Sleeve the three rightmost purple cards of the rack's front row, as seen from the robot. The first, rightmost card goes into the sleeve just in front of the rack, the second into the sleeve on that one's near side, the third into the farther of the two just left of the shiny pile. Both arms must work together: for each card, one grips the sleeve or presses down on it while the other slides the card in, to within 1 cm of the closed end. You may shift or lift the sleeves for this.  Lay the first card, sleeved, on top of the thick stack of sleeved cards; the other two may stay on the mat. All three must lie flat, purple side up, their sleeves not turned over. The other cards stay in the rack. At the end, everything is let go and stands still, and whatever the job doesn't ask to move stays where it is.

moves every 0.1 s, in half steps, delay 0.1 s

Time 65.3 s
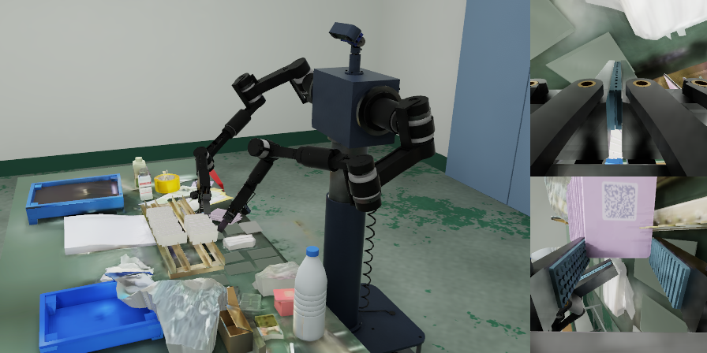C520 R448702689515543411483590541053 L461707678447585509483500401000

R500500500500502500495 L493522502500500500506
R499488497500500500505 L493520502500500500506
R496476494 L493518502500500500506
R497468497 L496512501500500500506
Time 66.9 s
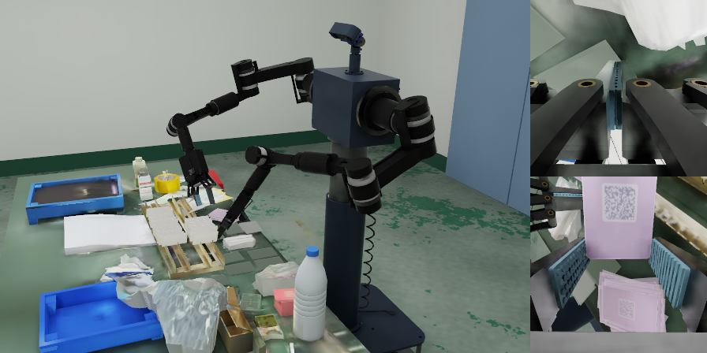C520 R447697709532583454419549533053 L459713678447585509482499402000

R499508538535438545500 L500502500500500500506
R498508535532442540500 L498500499500500500506
R497508531529450536500 L500500500500500500506
R497508526523460530500 L500502500500500500506
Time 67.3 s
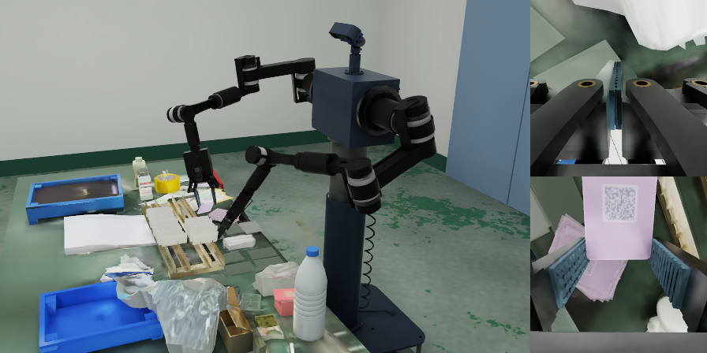C520 R447699717518597485402519504053 L459713678447585509482499402000

R499506521517466523500 L498502499500500500506
R502514511511476517500 L500502500500500500506
R503526503507486511500 L500502500502500501506
R503528499507494505500 L498500499502500501506
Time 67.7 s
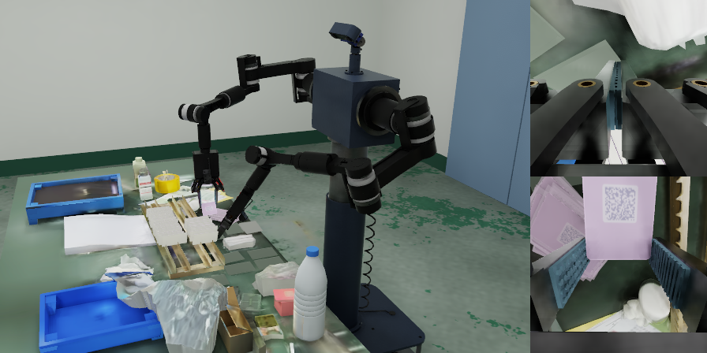C520 R446701721500600503402500479053 L458713678447584509482498402000

R503528499508498501500 L499500502501500498506
R504518495510498502500 L499502502501500498506
R504508495512500502500 L500502500500500500506
R505506493514500503500 L500500500500500500506
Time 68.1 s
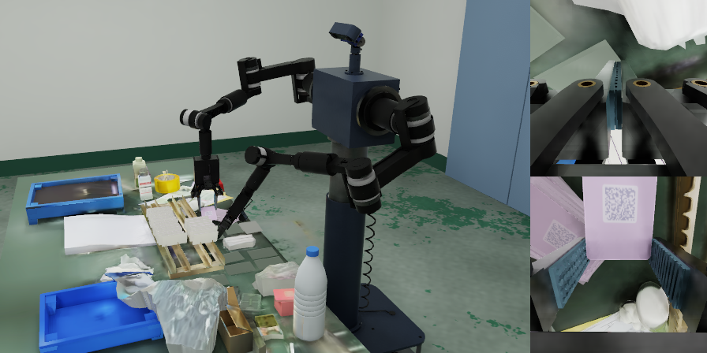C520 R446706721498599510403500478053 L458713678448585509481499402000

R505506493513498505500 L500500500500498500506
R505504493511498504500 L500502500500500500506
R502504494510500502500 L500502500500500500506
R502504494 L498500499500498500506
